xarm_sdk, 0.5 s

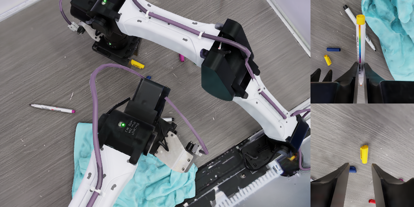R 413 -81 53, 7 5 -100, 53 -85 -1, 38. L 222 -22 120, -6 -26 -96, -42 88 -21, 9. Camera 146 0 759, 16 -10 -98, -53 -85 0
right.set_servo_cartesian([413.0, -80.8, 53.5, -179.5, -5.0, 31.8])
right.set_gripper_position(365)
left.set_servo_cartesian([222.5, -21.6, 120.4, -167.7, -9.3, -156.4])
left.set_gripper_position(85)

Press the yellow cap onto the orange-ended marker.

right.set_servo_cartesian([411.6, -82.1, 50.9, -180.1, -4.2, 30.7])
right.set_gripper_position(366)
left.set_servo_cartesian([217.7, -23.2, 139.6, -164.2, -10.7, -157.9])
left.set_gripper_position(0)
